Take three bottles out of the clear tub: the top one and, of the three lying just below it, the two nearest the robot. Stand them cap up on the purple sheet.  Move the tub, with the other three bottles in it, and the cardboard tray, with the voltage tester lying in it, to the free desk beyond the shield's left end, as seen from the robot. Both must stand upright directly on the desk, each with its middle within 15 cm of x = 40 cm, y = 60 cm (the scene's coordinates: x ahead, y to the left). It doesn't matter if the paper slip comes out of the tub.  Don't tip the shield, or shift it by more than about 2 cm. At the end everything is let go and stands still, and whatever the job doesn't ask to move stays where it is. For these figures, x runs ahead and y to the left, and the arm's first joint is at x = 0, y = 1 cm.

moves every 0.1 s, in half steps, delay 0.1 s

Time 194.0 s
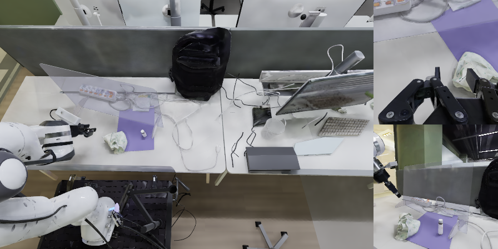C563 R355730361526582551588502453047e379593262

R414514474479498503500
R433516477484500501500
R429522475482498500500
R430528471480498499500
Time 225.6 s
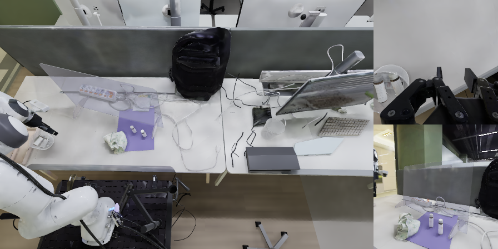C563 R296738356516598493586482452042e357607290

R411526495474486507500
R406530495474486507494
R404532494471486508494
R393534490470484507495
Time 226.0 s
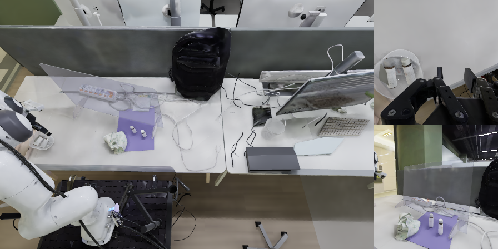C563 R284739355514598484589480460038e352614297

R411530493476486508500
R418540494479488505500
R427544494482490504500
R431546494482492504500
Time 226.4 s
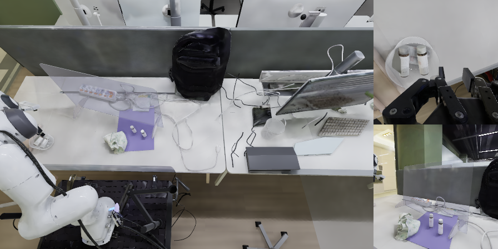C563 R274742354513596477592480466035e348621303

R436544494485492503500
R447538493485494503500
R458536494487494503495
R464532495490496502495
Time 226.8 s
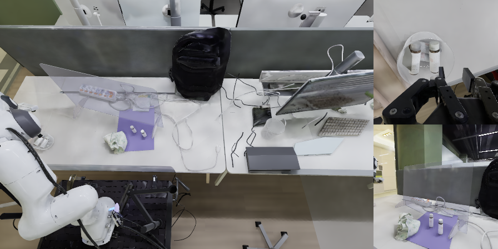C563 R267746354512596474593480469035e344628306

R469530495490496502500
R471530492491496500500
R472530493493496501500
R473530491493496501500
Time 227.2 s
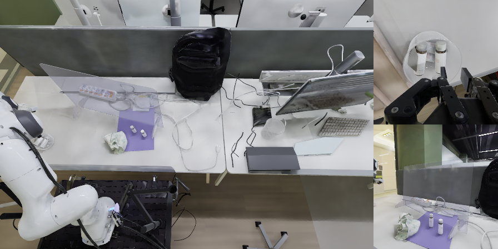C563 R264749354512595472593480469030e342631308

R475530492493496501500
R479526492494496499500
R484522492494496499500
R488518494494496499500
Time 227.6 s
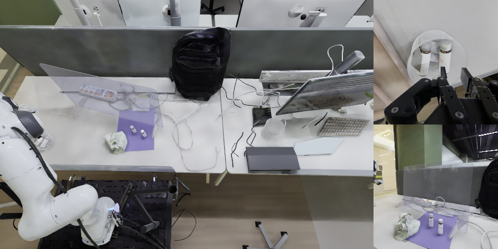C563 R262750354511595472593480470030e341633308

R490516493494496499500
R490514493496496500500
R490516493496496500500
R490514493
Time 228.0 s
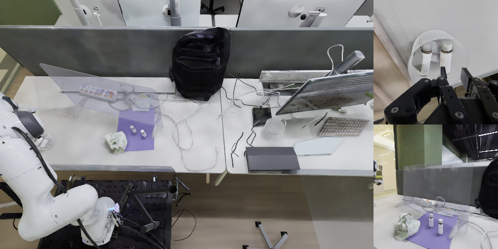C563 R262751354512595471593480470030e341634309

R493512496
R496506498
hold
R503498504
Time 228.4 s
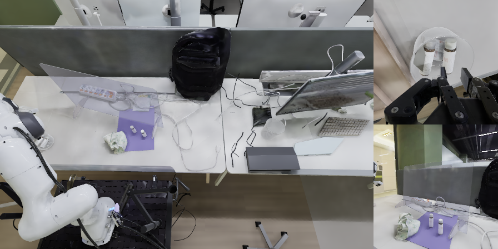C563 R260753353512595470594479472030e339636309

R504496502
R502496501
R503498499
R504498497
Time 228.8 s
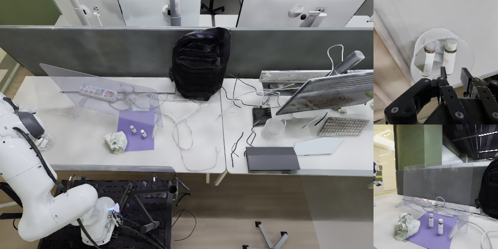C563 R260753353512595470594479472030e339636309

R504498497
R504498497
R503498499
R503498499
R503498499
R503498499
R503498499
R504498497
R504498497
R504498497
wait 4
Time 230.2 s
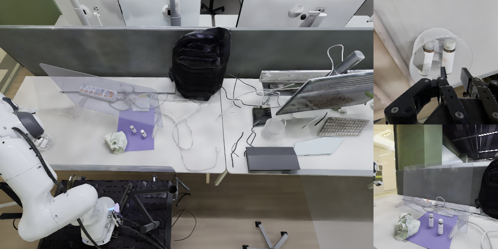C563 R261752353512595470594479472030e339636309

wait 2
R502520505
R507538508500502500500
R507552504
R502560501
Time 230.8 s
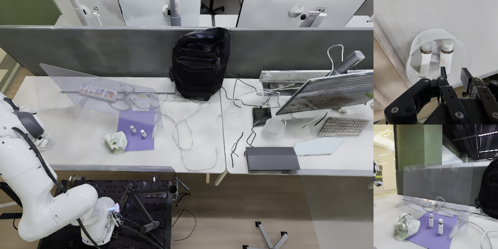C563 R263754353513594469593478472030e339636309

R495560497
R492556498
R491550500
R493546501
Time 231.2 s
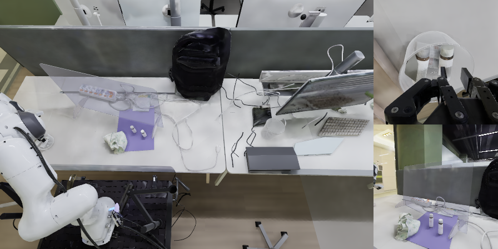C563 R264760351513594468593477472030e339638310

R492542503
R492542503
R493534505
R495532506
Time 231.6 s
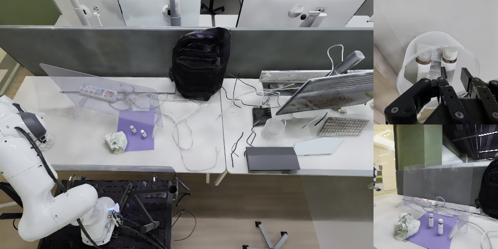C563 R264763350512594468593478472030e339639310

R494528508
R494524508
R494522508
R493520510
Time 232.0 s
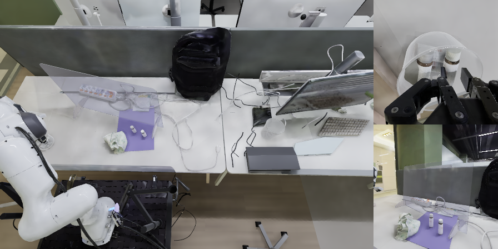C563 R264765350512594468593478472030e339639311

R494518508
R493512505
R493504505500502500470
R492498503500502500470
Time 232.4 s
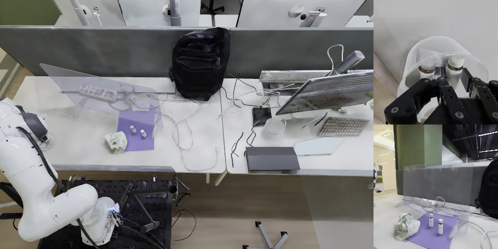C563 R264768351512594470594479472028e338641311

R492494503500502500474
R496494500499502502477
R496496498497502501477
R499498497498500499478
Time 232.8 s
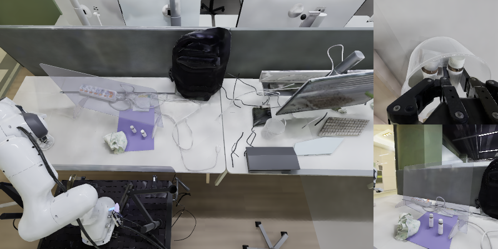C563 R263767351512595470593479471023e338641311

hold
hold
R502498496
R504498497
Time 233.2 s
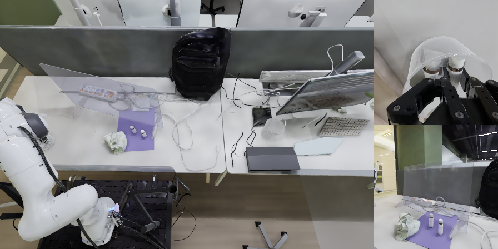C563 R263767351511595470593480471023e339642312

R501482503
R497468510
R495448515
R494434517
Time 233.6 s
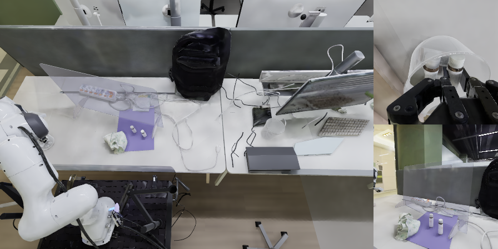C563 R262766352512594469593479471023e339641311

R498412513
R504392506
R509396500
R511406496
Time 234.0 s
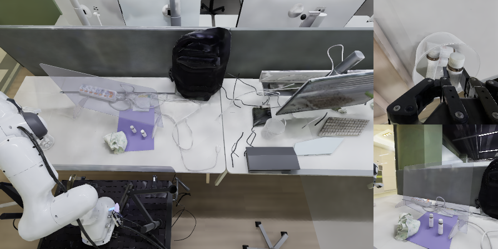C563 R261755354512594469593479471023e339639311

R513438493
R512466490
R511486488
R511494488
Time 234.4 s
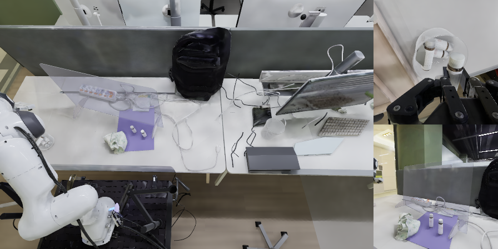C563 R261746355512595470593479471023e341634309

R511496488
R511494488
R508494488
R506492492
R501492494
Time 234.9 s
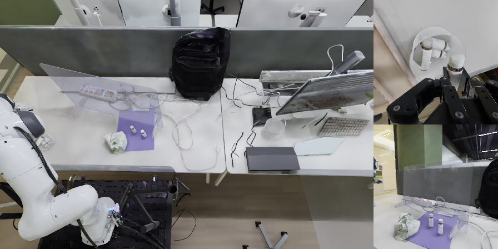C563 R262746354513594470593478472023e341634309

R499494497
hold
hold
R496504503
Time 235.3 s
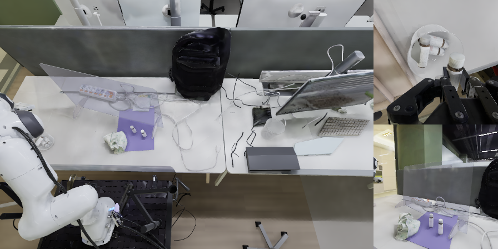C563 R262744353513594469593478471023e342632308

R496504503
R495504504
R495504504
R495504504
R498504504
R499504502
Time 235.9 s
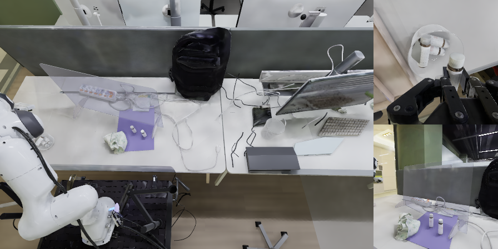C563 R262745353512594469593478471023e342632308

R499504502
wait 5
R524498506508502497490
R548492507518502496490
R579484509526504493490
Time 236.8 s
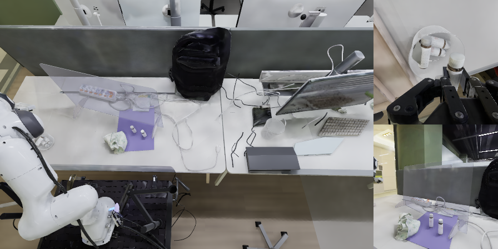C563 R262746354512595470593479470023e343631308

R602472507533504488490
R617462503539504486490
R594464496531504487490
R596464493531504487490
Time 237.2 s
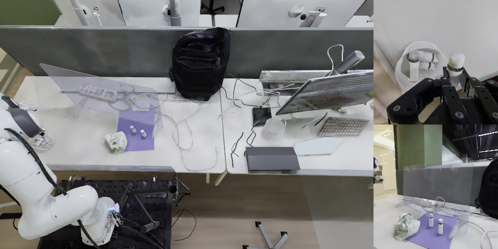C563 R273745357514597482592481466023e347623304

R599466494533504488490
R608468499537506485490
R589470498530504489490
R591468497530504489490
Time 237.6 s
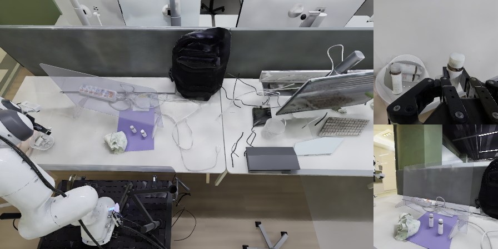C563 R285742357519598495590481462023e352614297

R592466500532504489490
R605466502538506488490
R583470500530504490490
R585468496531504491490
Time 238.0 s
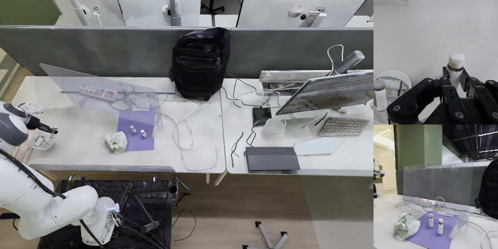C563 R297740359523597508589482457023e356608290

R586466499534504490490
R597464502539504489490
R575468498531504491490
R576466496530504493490
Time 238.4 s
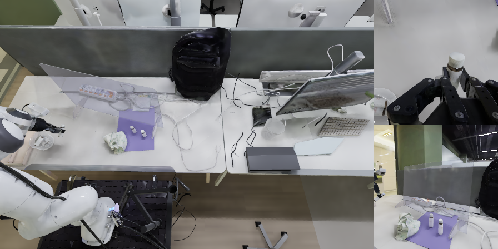C563 R309738360528594521587484453023e360603284

R580464498533502492490
R591462501539502490490
R571468498530502493490
R572468496530502493490
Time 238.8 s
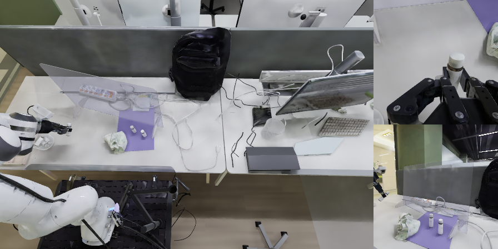C563 R321735361533588533585487450023e364599278

R577466499532502494490
R589466502536504491490
R570470500530502495490
R572470499530502495490
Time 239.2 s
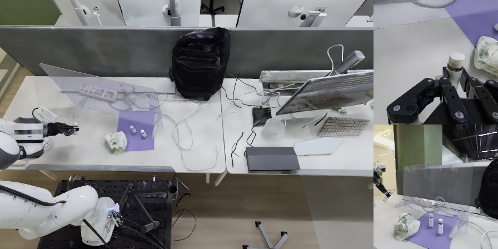C563 R333733362538582544584490447023e367597273

R578470501530502495490
R591470501533502492490
R575474502528502494490
R580474501526502493490
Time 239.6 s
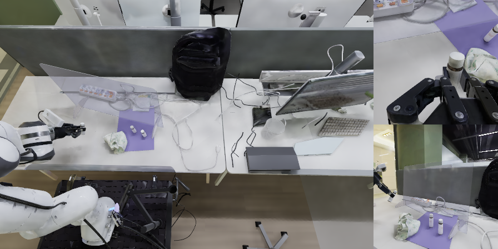C563 R344732361541575552583493445023e370596270

R584474502529502492490
R597474502530502490490
R580474502527502491490
R580476501525502490490
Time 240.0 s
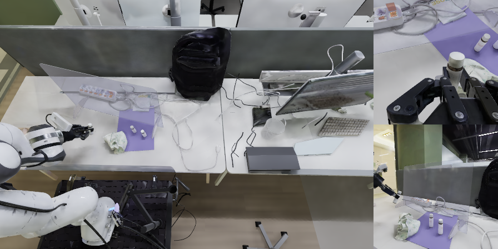C563 R356732361544568558582496443023e372595267

R582476501527500491490
R593478502528500489490
R575480502524500492490
R576482500522500493490
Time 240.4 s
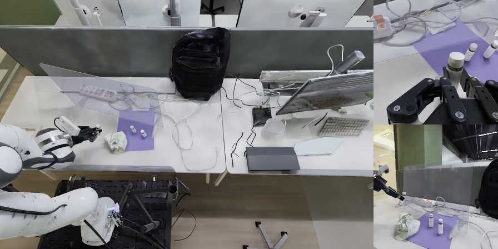C563 R368733360547561563581497442023e374594266

R578484501522500493490
R589486501524500492490
R573484501522500493490
R574488500520500492490
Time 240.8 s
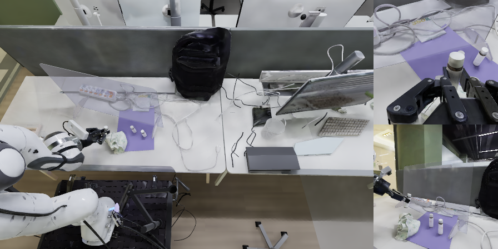C563 R380734358550555566581498441023e376594267

R575492502520498492490
R585496501522498493490
R569498501519498494490
R571502502517498493490
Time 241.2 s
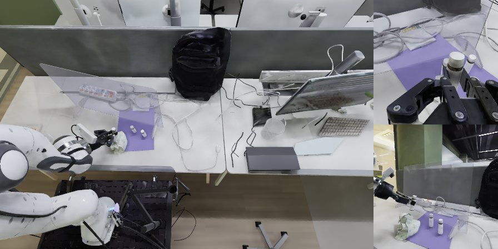C563 R392734356553549569580498440023e377594268

R572502503517498493490
R583504504520498492490
R569504506516498495490
R570506504516498495490
